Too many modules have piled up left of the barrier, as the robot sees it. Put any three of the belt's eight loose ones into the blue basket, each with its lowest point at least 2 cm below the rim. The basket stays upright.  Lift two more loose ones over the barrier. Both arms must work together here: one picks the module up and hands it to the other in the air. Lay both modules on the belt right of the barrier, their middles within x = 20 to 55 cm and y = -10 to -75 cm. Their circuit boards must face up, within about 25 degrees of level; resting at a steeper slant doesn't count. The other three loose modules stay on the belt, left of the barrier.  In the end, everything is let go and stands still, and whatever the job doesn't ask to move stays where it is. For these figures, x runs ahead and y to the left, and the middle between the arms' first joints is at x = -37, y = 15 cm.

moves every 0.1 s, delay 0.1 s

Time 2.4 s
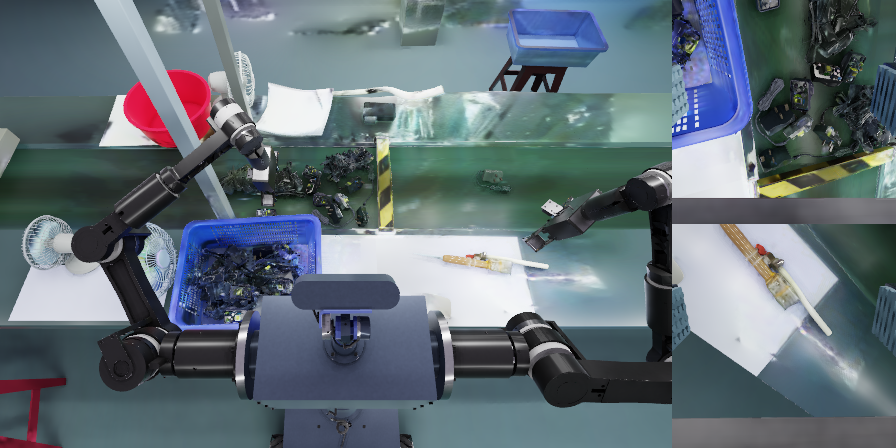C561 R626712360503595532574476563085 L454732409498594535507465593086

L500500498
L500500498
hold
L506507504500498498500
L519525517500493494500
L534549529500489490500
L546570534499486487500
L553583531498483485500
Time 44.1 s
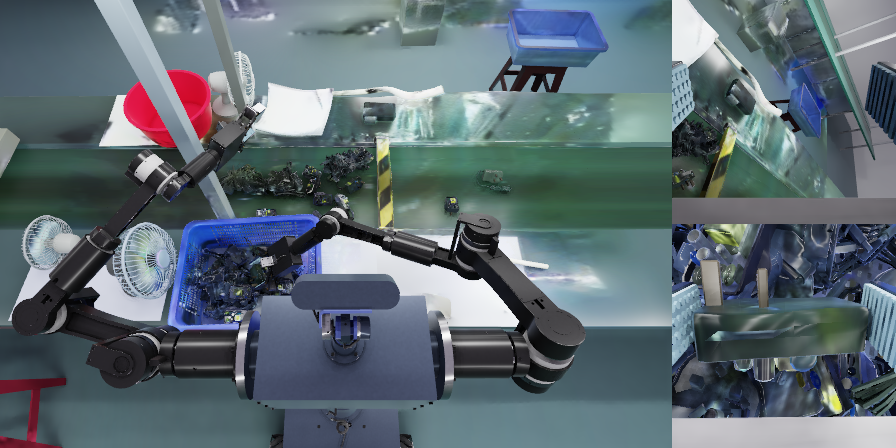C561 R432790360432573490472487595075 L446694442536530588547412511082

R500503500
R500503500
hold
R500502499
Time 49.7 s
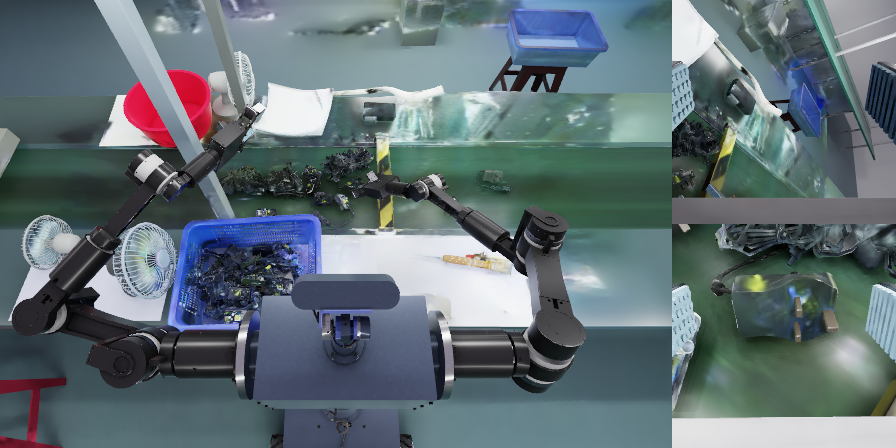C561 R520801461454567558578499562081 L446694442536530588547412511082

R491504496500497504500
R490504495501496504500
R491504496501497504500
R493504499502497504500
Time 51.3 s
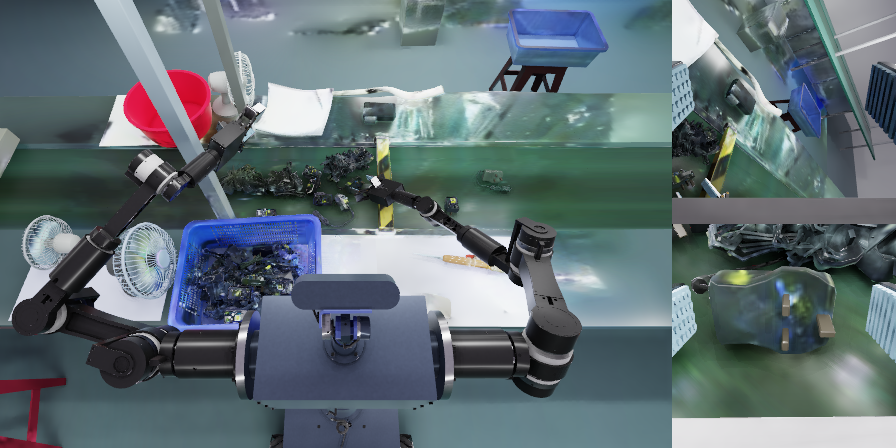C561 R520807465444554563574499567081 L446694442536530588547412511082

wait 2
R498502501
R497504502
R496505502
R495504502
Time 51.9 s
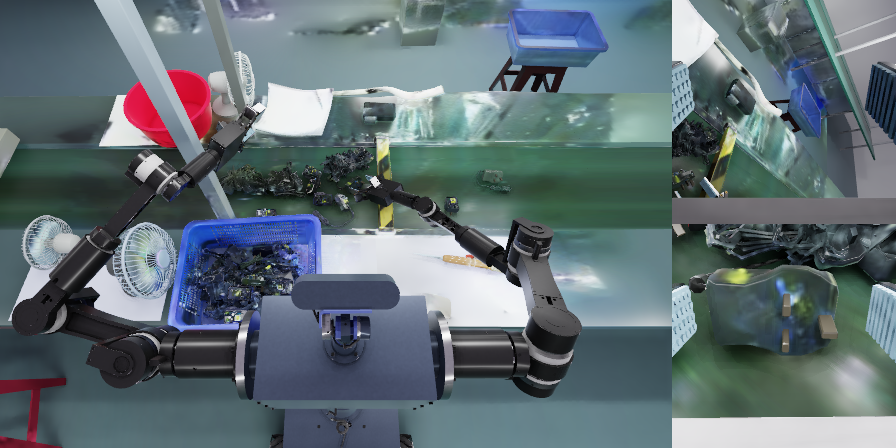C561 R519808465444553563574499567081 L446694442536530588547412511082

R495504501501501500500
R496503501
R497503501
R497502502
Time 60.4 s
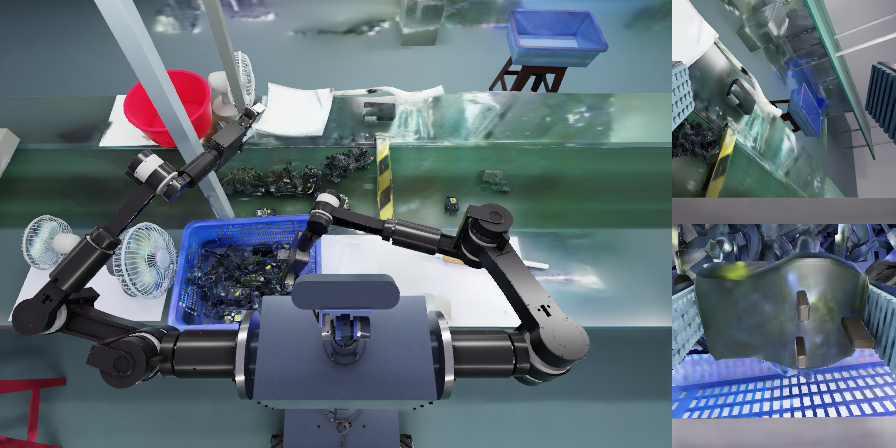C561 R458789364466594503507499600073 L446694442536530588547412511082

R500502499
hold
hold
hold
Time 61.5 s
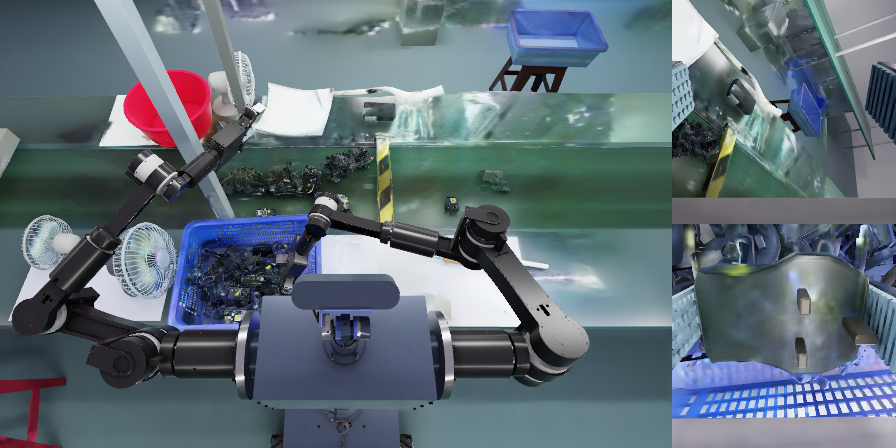C561 R457790361466594502506500600073 L446694442536530588547412511082

R501499501
R501498501
hold
R500500501500500500514
R500501500500500500512
R500500500500500500510
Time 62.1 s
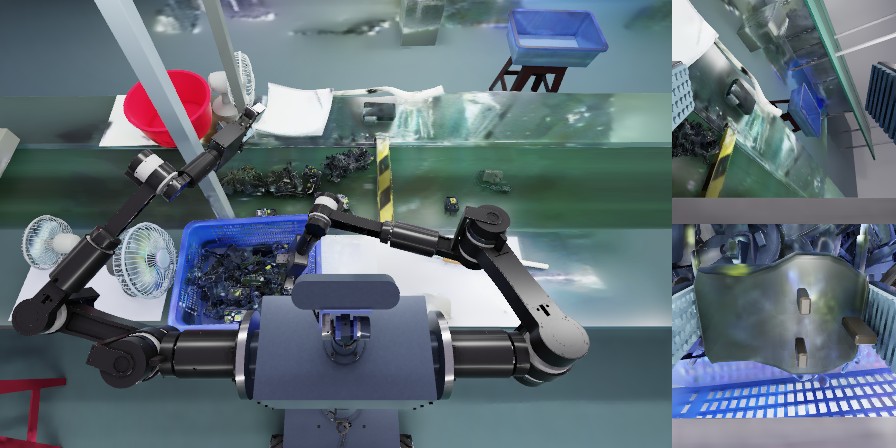C561 R457790361466594502506500600076 L446694442536530588547412511082

R500500500500500500505
hold
hold
hold
R501493500
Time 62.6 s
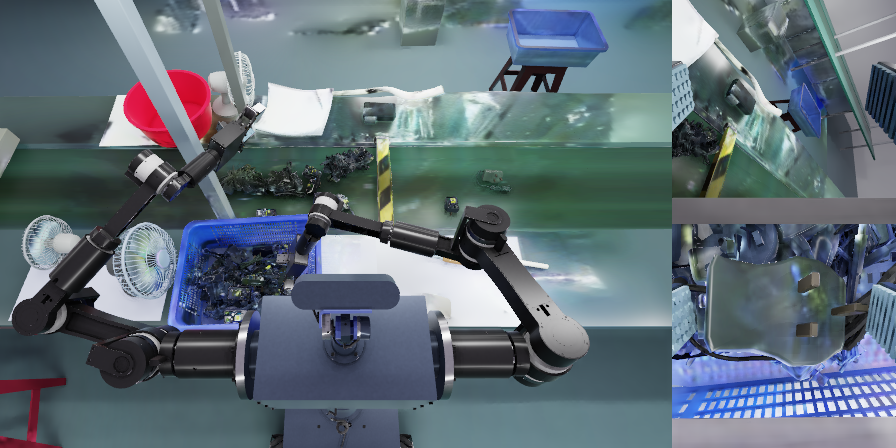C561 R457790362466594502506500600081 L446694442536530588547412511082

R502487500
R503477502
R505469503
R514468513501505502500
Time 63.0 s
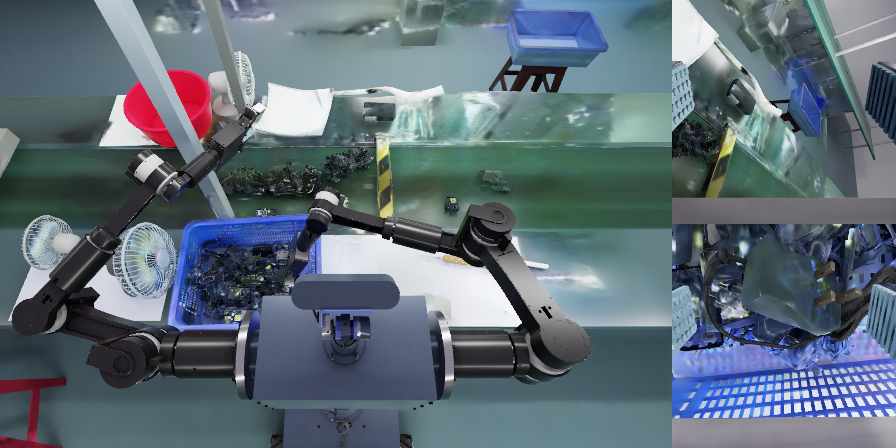C561 R459783362466594502505500600081 L446694442536530588547412511082

R522470522501509503500
R526472528501511503494
R526473530502513504494
R526474529502513505491
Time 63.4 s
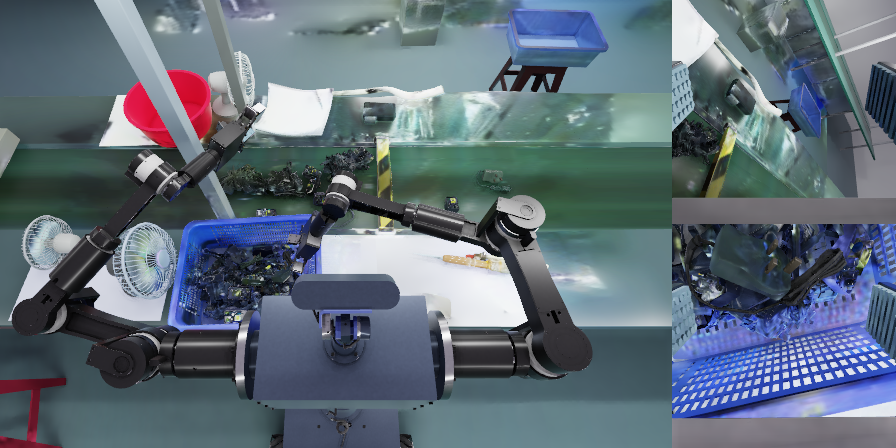C561 R468771371463593508520499598079 L446694442536530588547412511082

R527474529502513504494
R527474529502514504500
R526474528501514505500
R521478524501511504500
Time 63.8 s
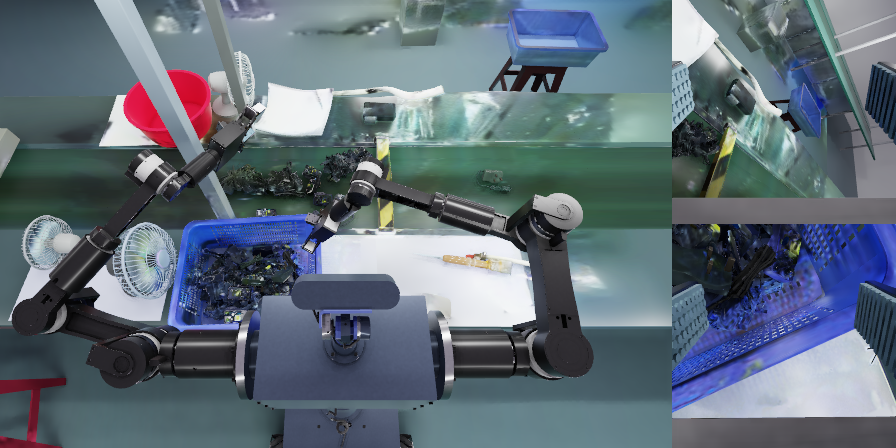C561 R479760383460590518540499592072 L446694442536530588547412511082

R517483519501508503500
R509491509501504501500
R503498503
hold
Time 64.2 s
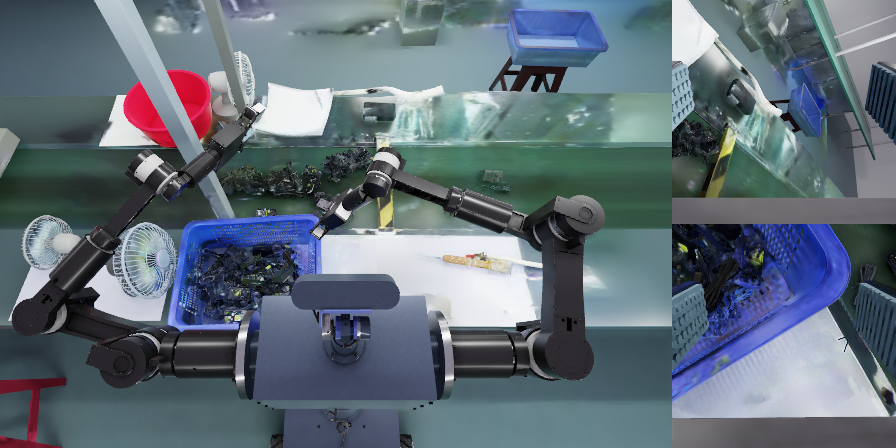C561 R485754389459588523549500587072 L446694442536530588547412511082

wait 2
R500505515500504502500
R503522553500514507500
R515549590501524511500
R534575604502529511500
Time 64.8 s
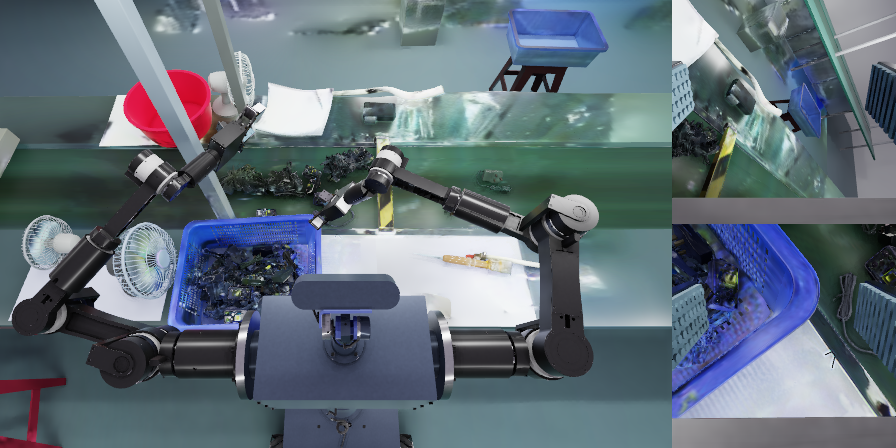C561 R486760405456584531561503579072 L446694442536530588547412511082

R551592593502528507500
R556590566502522504500
R540563534501513501500
R516526510500505500500
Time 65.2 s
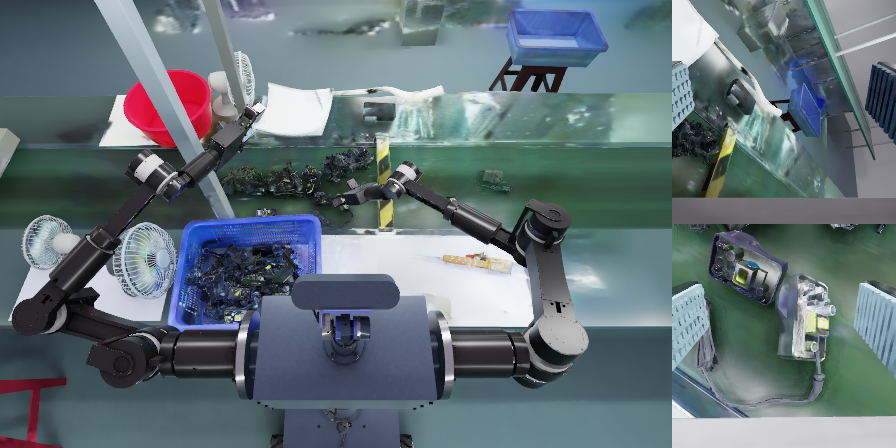C561 R507794440463579549585508552072 L446694442536530588547412511082

R501504501
hold
hold
hold
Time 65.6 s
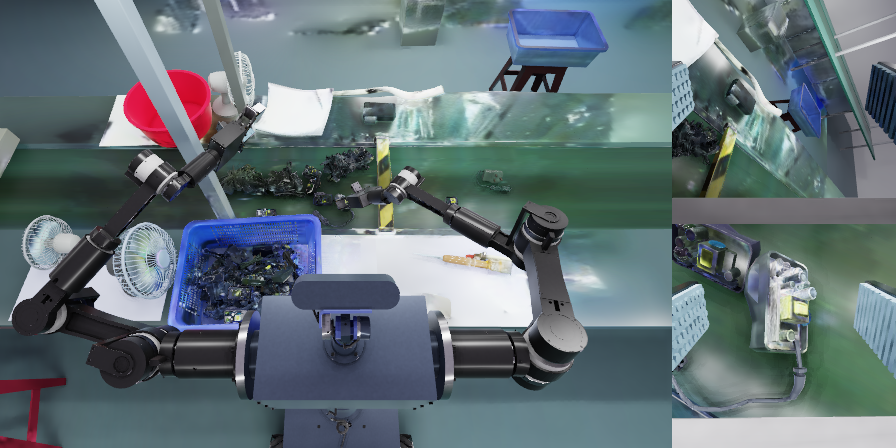C561 R508798441464579550586508550072 L446694442536530588547412511082

R501502500
R503507502502502500500
R503513503505503501500
R502517502506503502500
R501517501506503502500
R498515499507502503500
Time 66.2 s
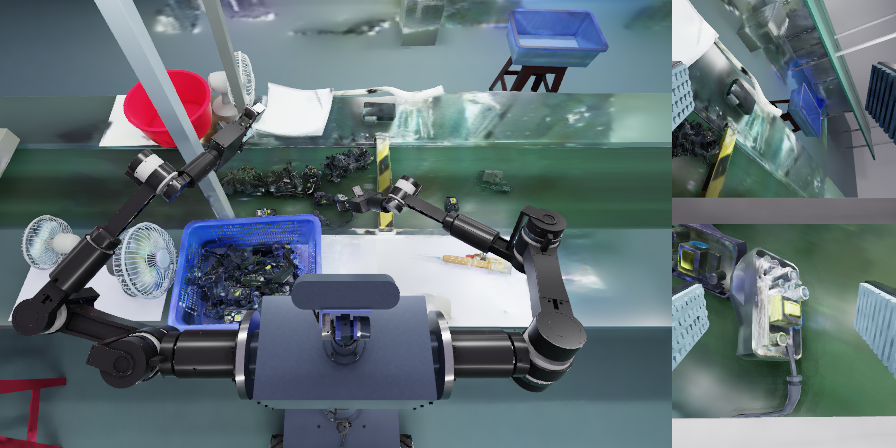C561 R509803443465574557589507545072 L446694442536530588547412511082

R496513496506501504500
R496510495504500503500
R497506497503499502500
R499503499
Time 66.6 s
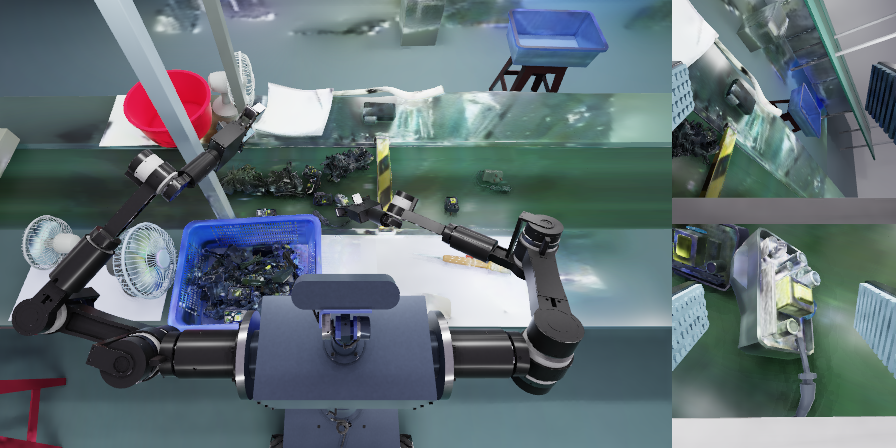C561 R507808442462567563589509545072 L446694442536530588547412511082

hold
hold
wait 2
R499502500500501500500
R498504501500502499500
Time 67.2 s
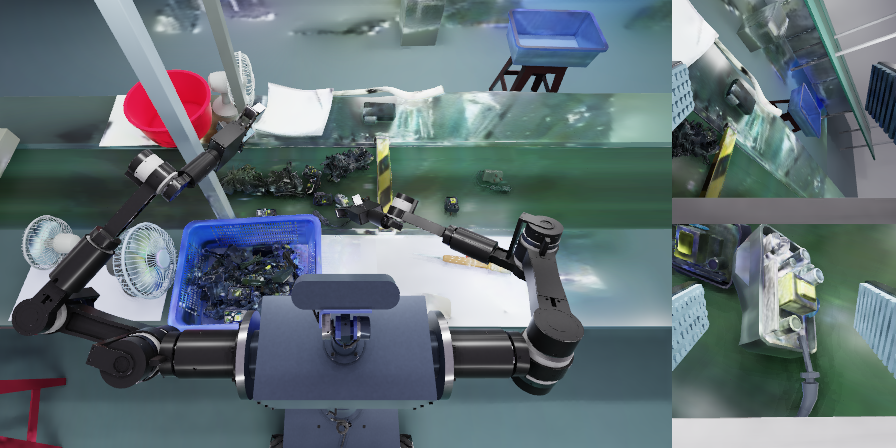C561 R507808442461567564589509545072 L446694442536530588547412511082

R498503501
R498502501
R499503501499501500500
R498502501
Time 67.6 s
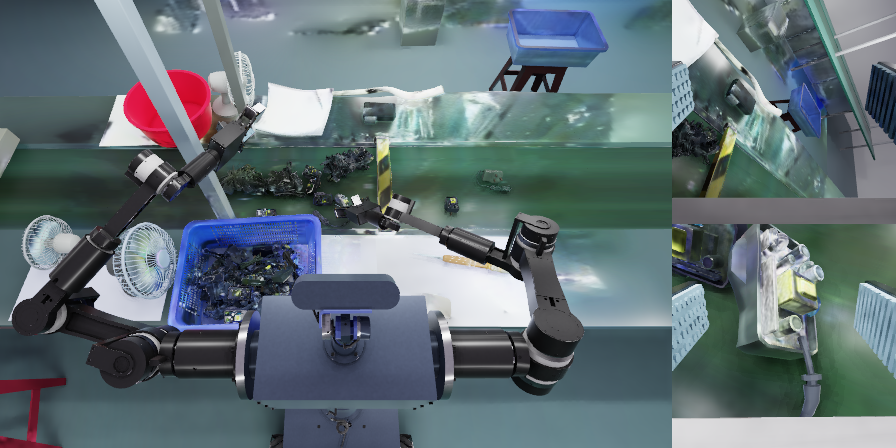C561 R507810442463567564590508543072 L446694442536530588547412511082

R498502502
R499502502
R499502501
R499501501
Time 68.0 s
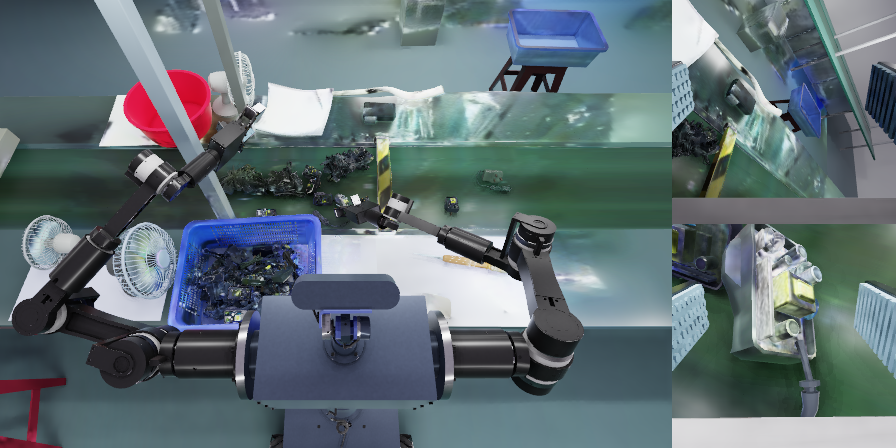C561 R507810443464567564590508543072 L446694442536530588547412511082

R499501501
R499501501
R498502501
R499502501
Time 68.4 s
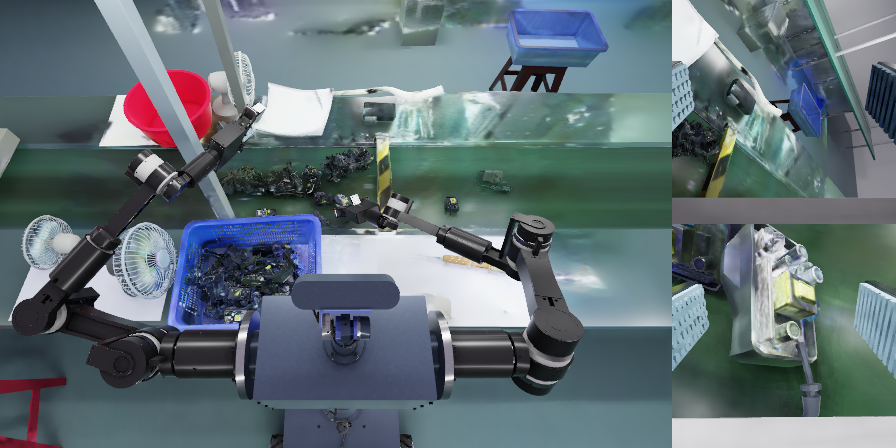C561 R507811444464567564590508543072 L446694442536530588547412511082

R499501501
R499501501
R498502501
R499502501
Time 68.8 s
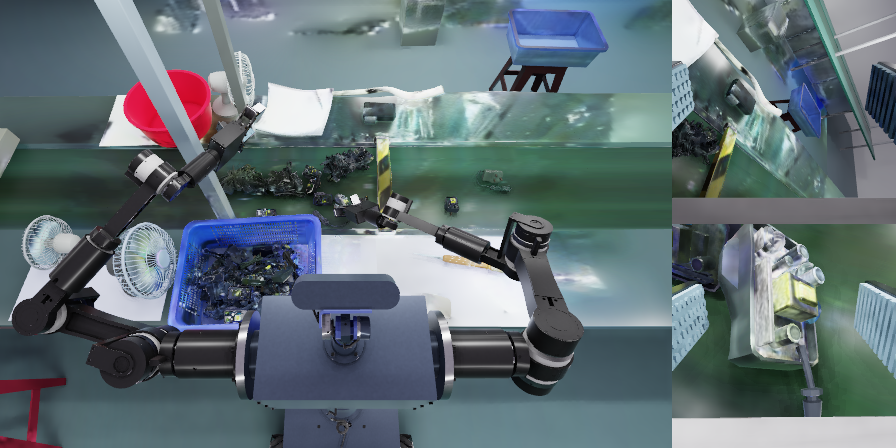C561 R506812444464567564590508543072 L446694442536530588547412511082

hold
hold
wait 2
R499501501
R498502502
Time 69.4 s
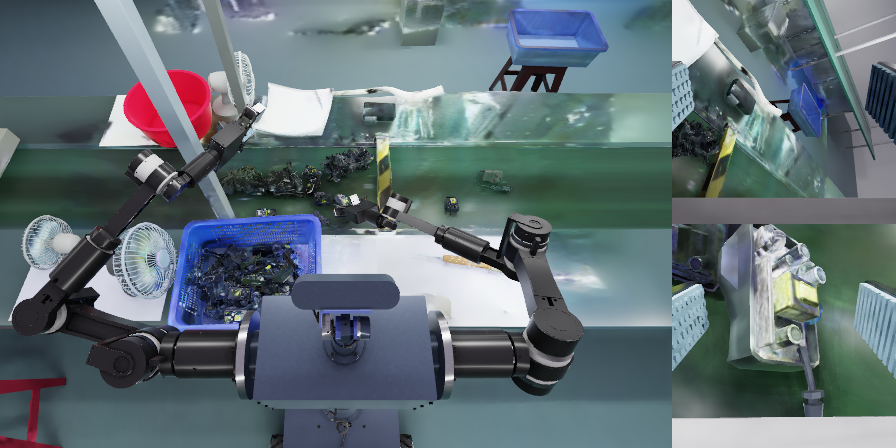C561 R506812445464567564590508543072 L446694442536530588547412511082

R498502501500501500494
R500501500500501500494
R500500500500500500489
R500500500500500500489
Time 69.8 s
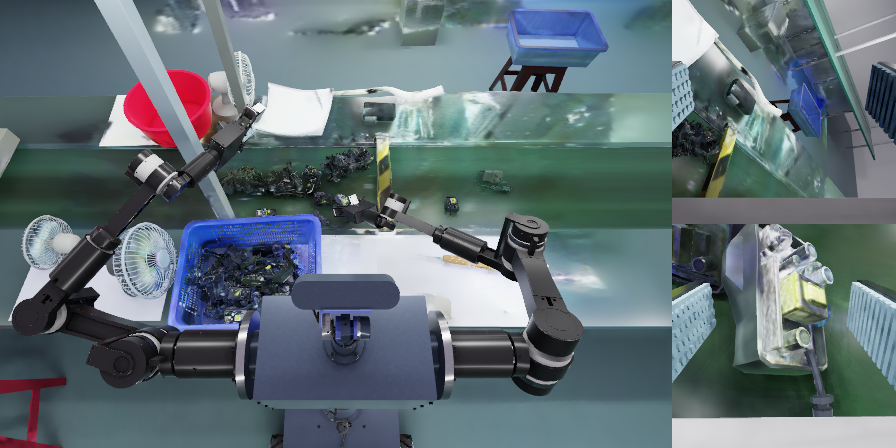C561 R505813445464567564590508542065 L446694442536530588547412511082

R500500500500500500489
R500500500500500500489
R500500500500500500489
R500500500500500500489
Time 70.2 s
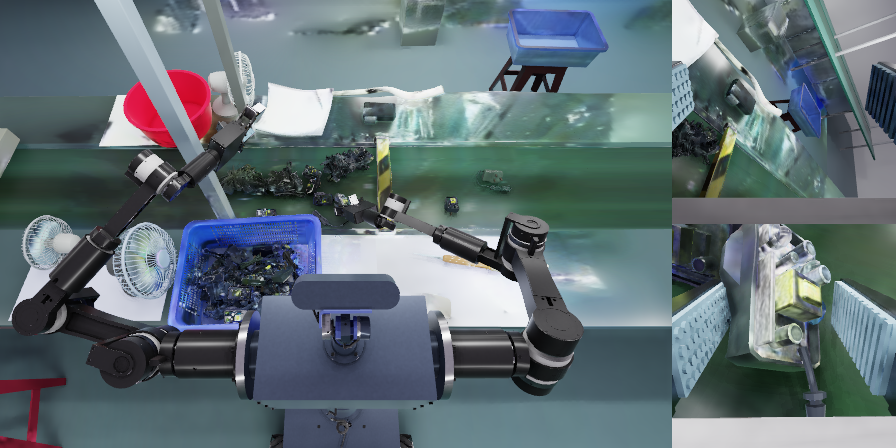C561 R505813445464567564590508542051 L446694442536530588547412511082

R500500500500500500494
R500500500500500500494
R502494499501500501494
R504489498501500501504
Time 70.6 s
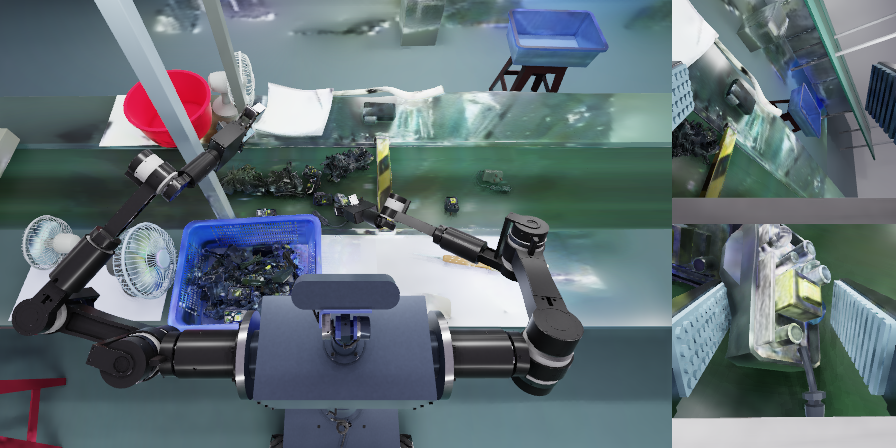C561 R505812445463567564590509542051 L446694442536530588547412511082

R507485499
R509481500
R505474499
R500469498
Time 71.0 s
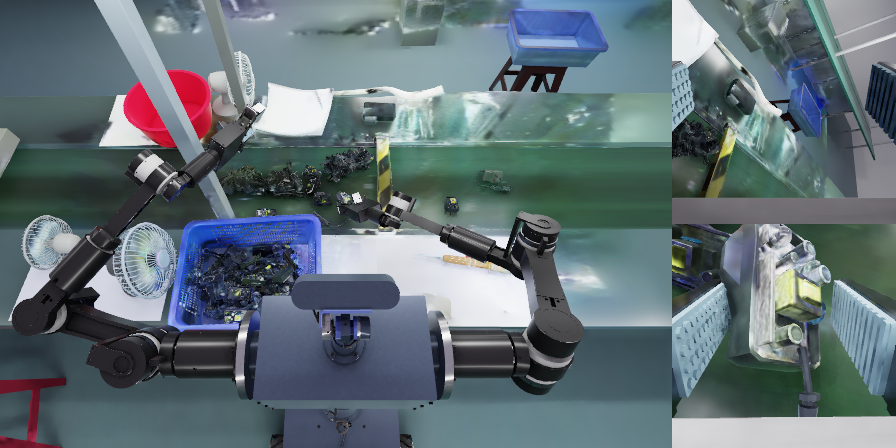C561 R508806443463567565590509542051 L446694442536530588547412511082

R488464496
R479462495
R474459493501498500500
R472456493501496501500
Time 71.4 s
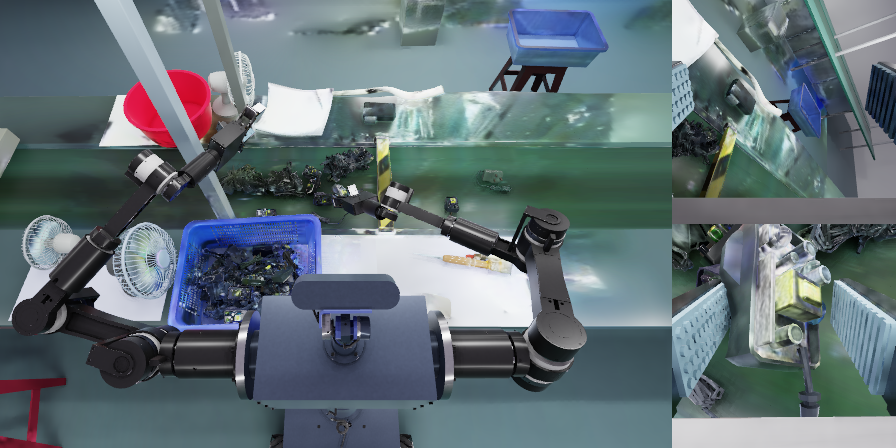C561 R502791442463567565590508542051 L446694442536530588547412511082

R476453494501494501500
R480451495501492501500
R486449497501492502500
R492448498501492503500
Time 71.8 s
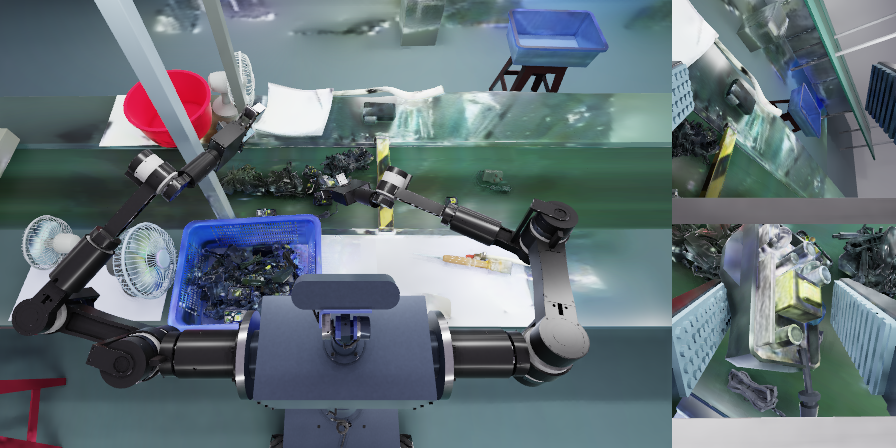C561 R492771438456566561585509552051 L446694442536530588547412511082

R495448498501492502500
R496447498501493502500
R491449492501493502500
R486452486501492502500
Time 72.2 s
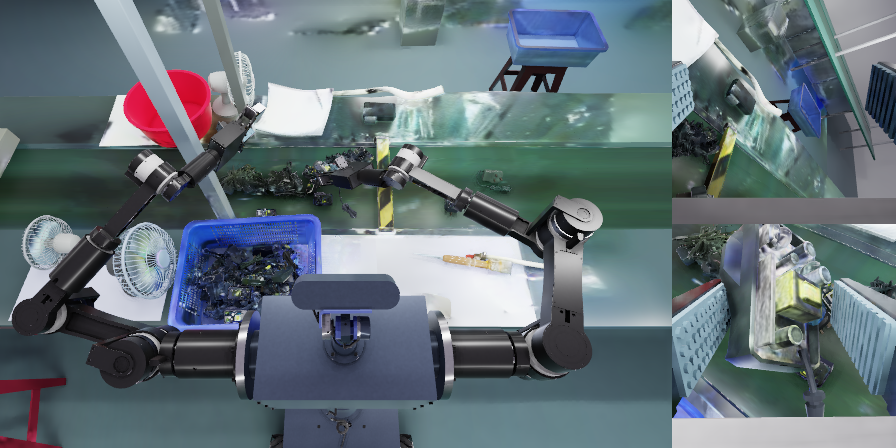C561 R489746436446563556577510563051 L446694442536530588547412511082

R480458479502492502500
R476463474501492502500
R473467470501492502500
R471469469501492502500
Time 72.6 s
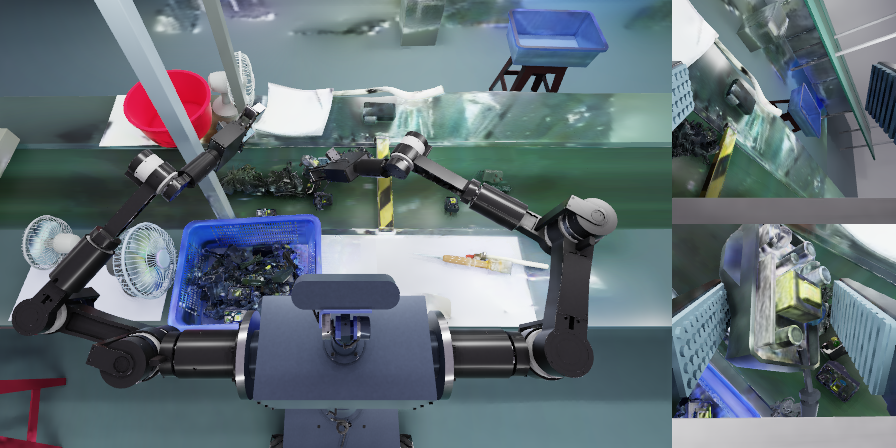C561 R480731427439561550569511572051 L446694442536530588547412511082

R471470469502491501500
R471470468501492502500
R470470468501492502500
R470470468502491501500
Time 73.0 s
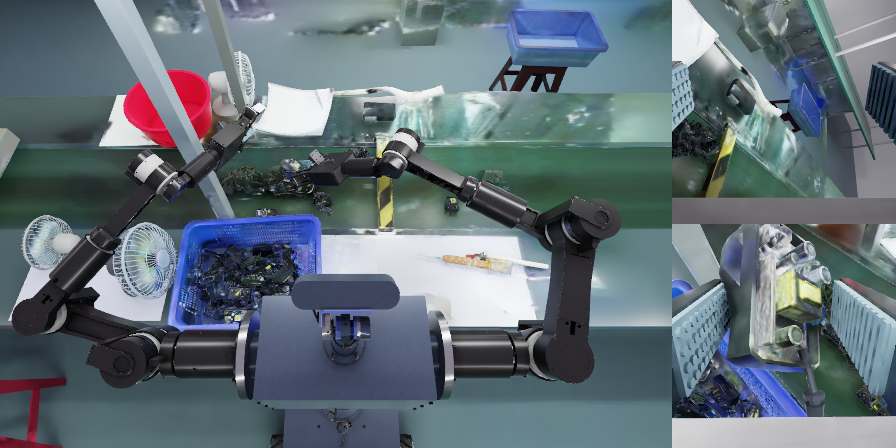C561 R466717412430558542558511581051 L446694442536530588547412511082

R471470468501492501500
R471470468501492502500
R477477476501493502500
R484484483500496501500
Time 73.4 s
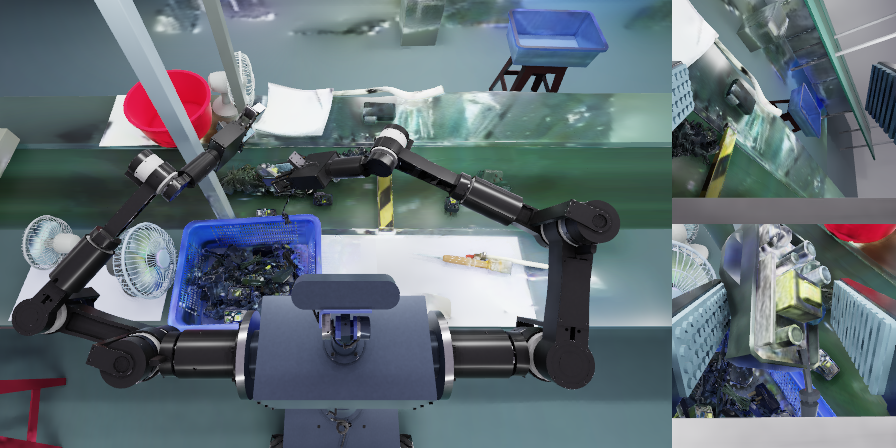C561 R455706400425556535548511587051 L446694442536530588547412511082

R492491491
R498498498
hold
hold
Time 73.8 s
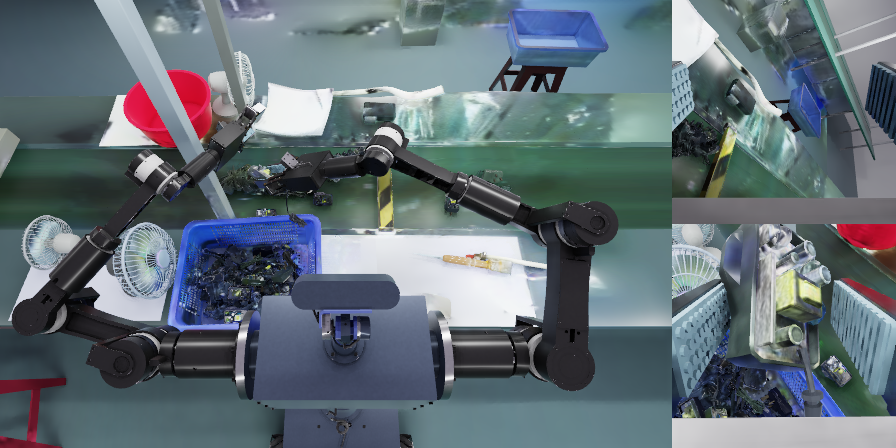C561 R452703397424556533546511588051 L446694442536530588547412511082

R499503501
R496515505
R492532508500500498500
R488547508
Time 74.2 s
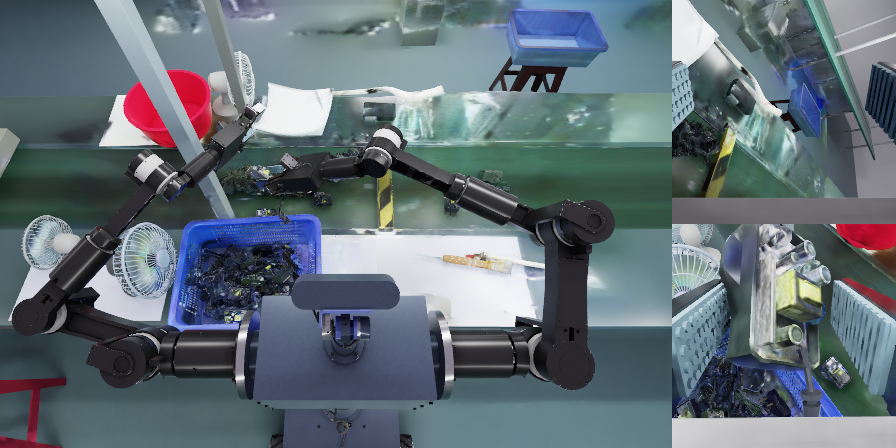C561 R451707398424556533546510588051 L446694442536530588547412511082

R484558506500500498500
R481568502500500497500
R476574494
R473576485500498499500
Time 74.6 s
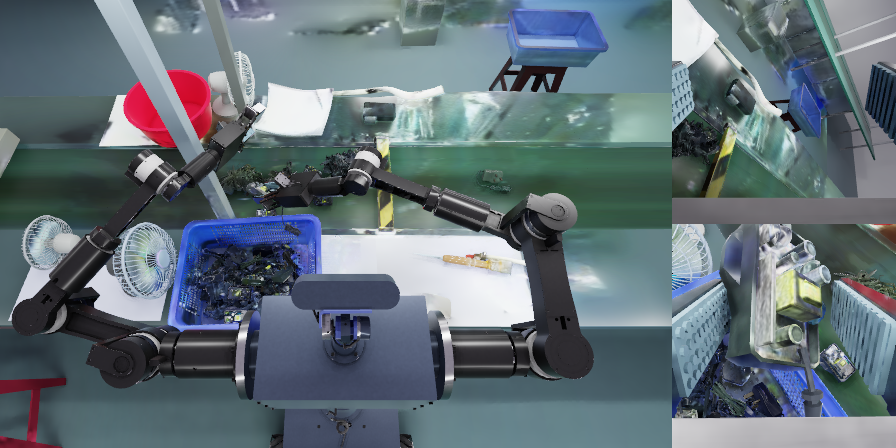C561 R444733401426558534547508588051 L446694442536530588547412511082

R471575475500496499500
R469571466500496500500
R467564458500495501500
R467556452500495501500
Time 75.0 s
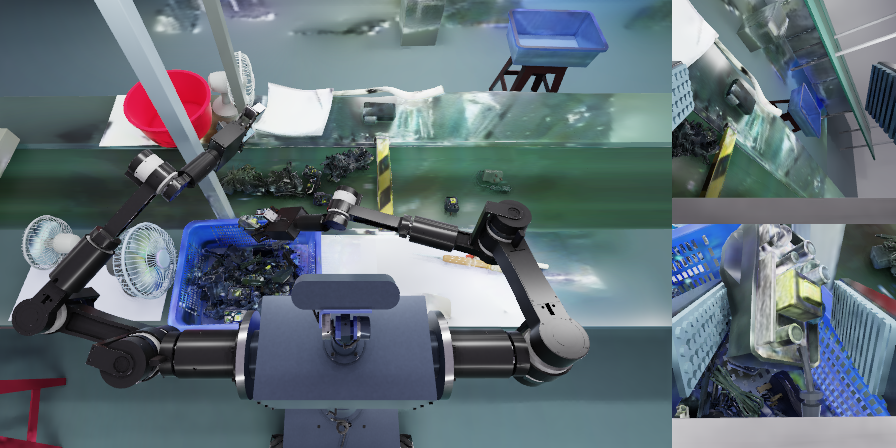C561 R431764390425558531542507590051 L446694442536530588547412511082

R467547449500495502500
R469536450500495503500
R474527454499496504500
R478518460499496503500
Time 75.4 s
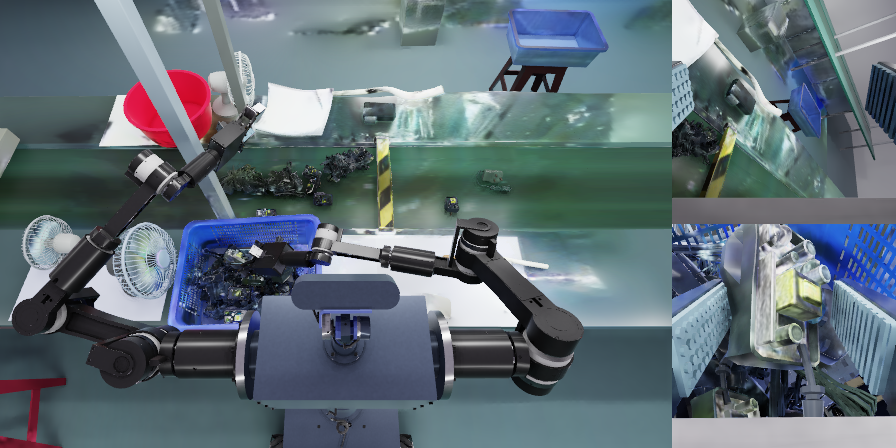C561 R416783368420555525535508593051 L446694442536530588547412511082

R484512470500497502500
R490506481
R496502493
hold
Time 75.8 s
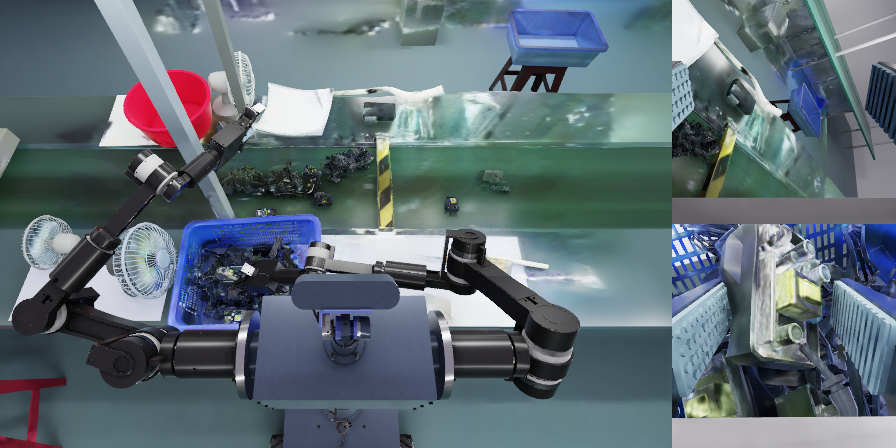C561 R412787360419553523532509594051 L446694442536530588547412511082

hold
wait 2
R500501499
R500502500
R500503500
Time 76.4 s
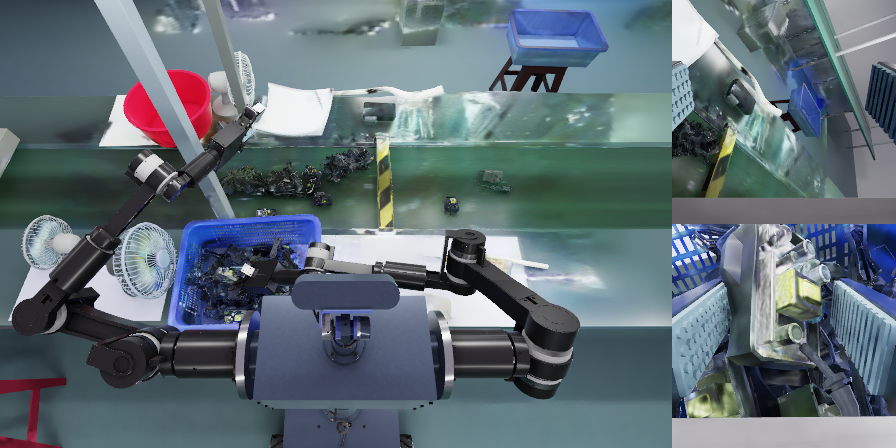C561 R412787360419554523532509594051 L446694442536530588547412511082

R500503500499500501500
R500500500500500500500
R500500500
hold
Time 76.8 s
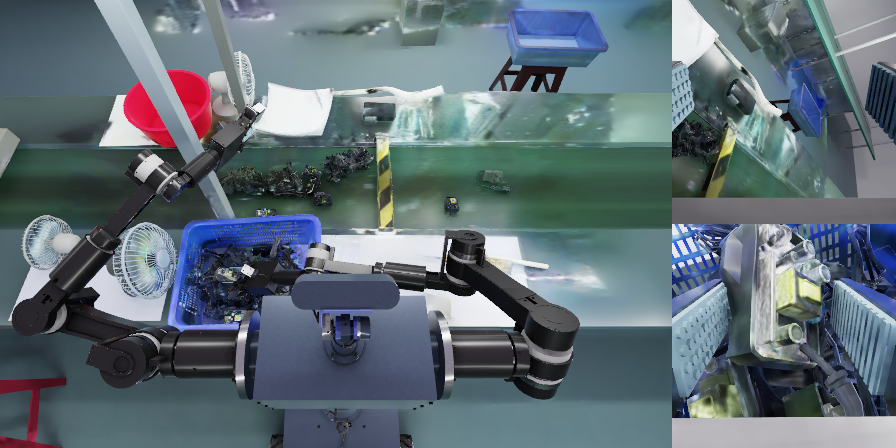C561 R411787359418553522532509594051 L446694442536530588547412511082

hold
R500501500500500501523
R500501500500500501523
R501500500499500500519
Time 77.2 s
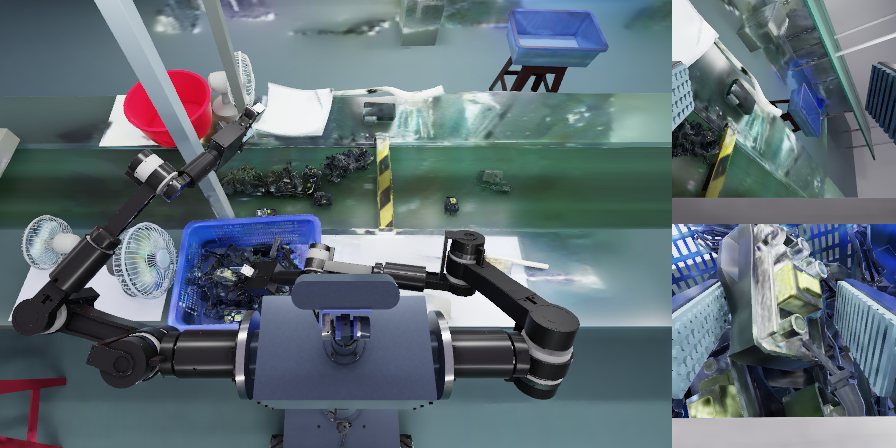C561 R411787359418553523532509594061 L446694442536530588547412511082

R500500500500500500506
hold
hold
hold
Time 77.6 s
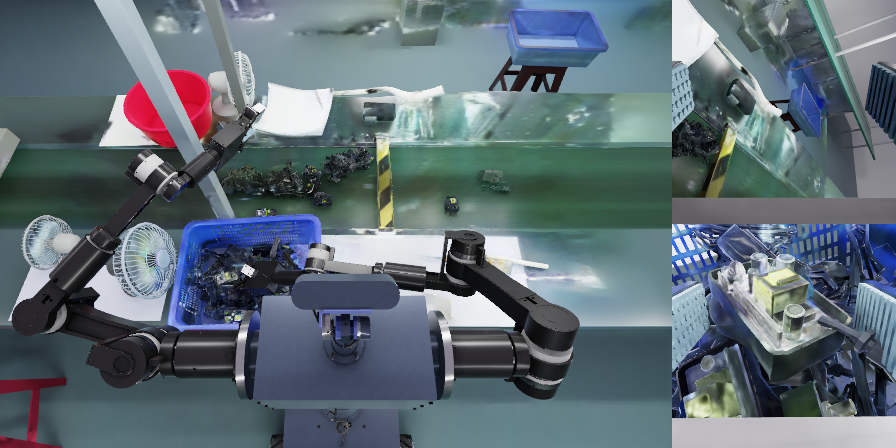C561 R412788359418553523532509594071 L446694442536530588547412511082

R502493500
R504486499
R509476500
R513469502
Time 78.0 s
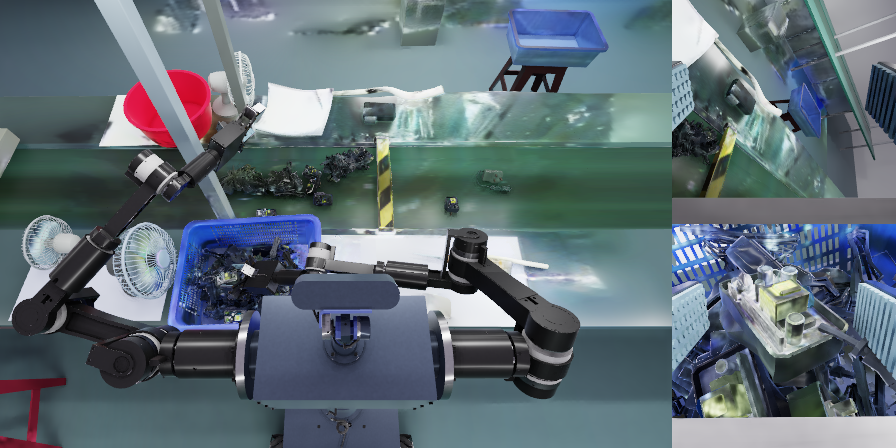C561 R413783358418553522532510594071 L446694442536530588547412511082

R523469511503497496500
R532470517506494492500
R535471521506493491512
R536471522507492490512
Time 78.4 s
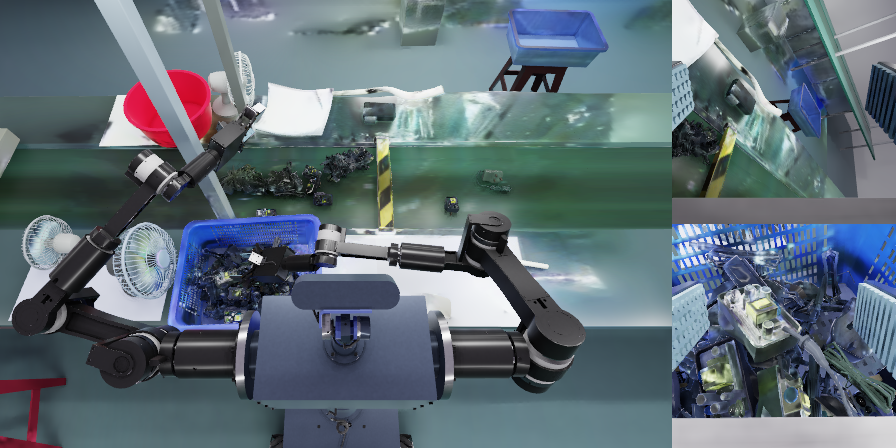C561 R423770363421558520526502597072 L446694442536530588547412511082

R536472523507493489510
R536472523507493489505
R536471522507492490500
R535471522508492490500
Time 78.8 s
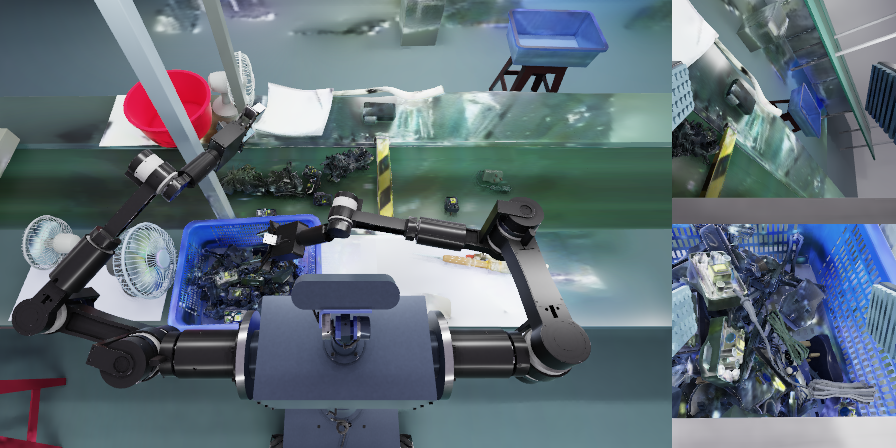C561 R439759371429568517512488598081 L446694442536530588547412511082

R529476518506494491500
R523481514504496493500
R512490508502498497500
R503497503
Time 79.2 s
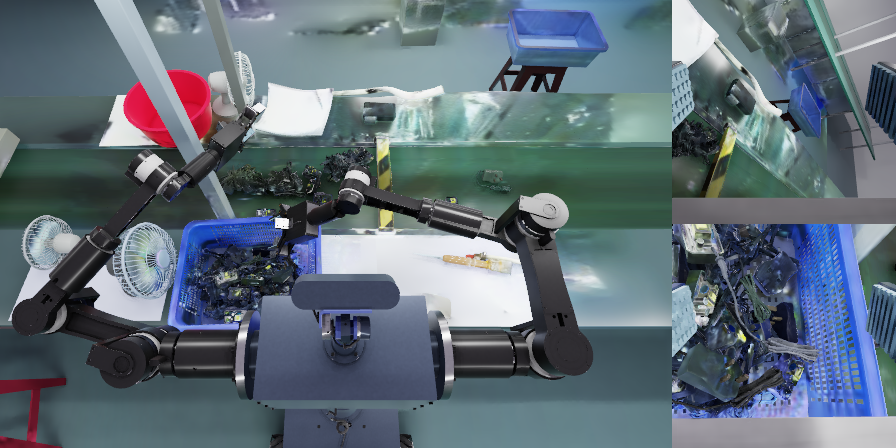C561 R450750378436575517501479598081 L446694442536530588547412511082

hold
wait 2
R507503517503501499500
R530511560508504497500
R566524609514509493500
